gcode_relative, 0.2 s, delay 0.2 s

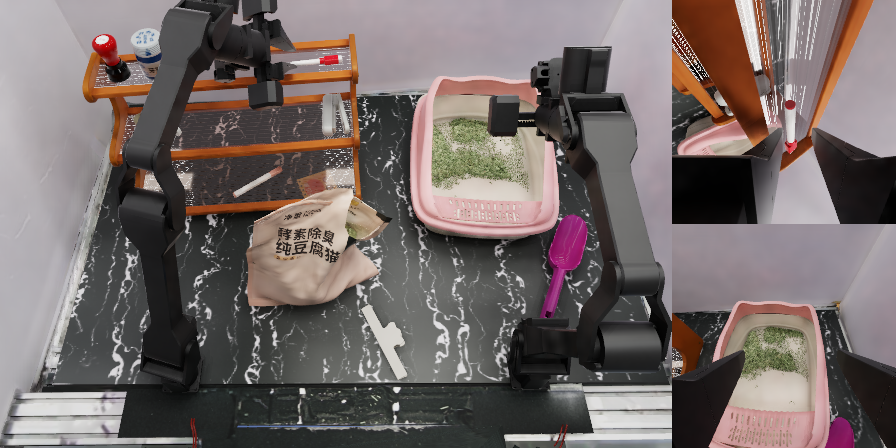R 353 -313 291, 78 -2 -62, -2 -100 0, 86. L 467 98 317, 50 -55 -66, 81 4 58, 26. Camera -270 -11 951, 53 4 -85, 0 -100 -4

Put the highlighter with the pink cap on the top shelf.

T2 G91 G1 X0.3 Y-0.4 Z0.7 A0.0 B0.0 C0.0 S25.4
